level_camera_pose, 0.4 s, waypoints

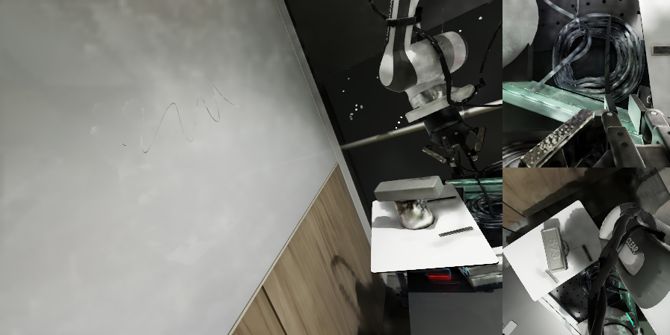R 432 336 586, -12 89 -44, -84 15 53, 20. Camera 435, -8 18 98, 91 42 0
R608584396488589456416515553020

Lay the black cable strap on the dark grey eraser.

R605592388488589456416514552020
